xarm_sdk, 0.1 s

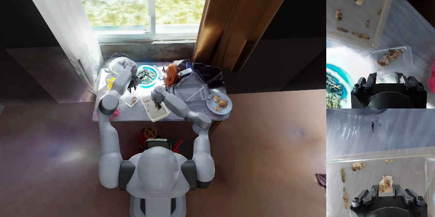R 593 5 23, 11 6 -99, -92 -36 -12, 31. L 697 202 127, 4 8 -100, -68 73 3, 43. Camera -119 0 1317, 48 -3 -88, -2 -100 2
right.set_servo_cartesian([592.5, 4.7, 22.9, -173.1, 0.9, -68.6])
right.set_gripper_position(290)
left.set_servo_cartesian([697.2, 202.1, 127.3, 178.0, 4.9, -137.4])
left.set_gripper_position(407)

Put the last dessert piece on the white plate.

right.set_servo_cartesian([593.0, 4.7, 25.2, -173.1, 0.9, -68.6])
right.set_gripper_position(269)
left.set_servo_cartesian([697.3, 202.1, 127.4, 178.0, 4.9, -137.4])
left.set_gripper_position(403)
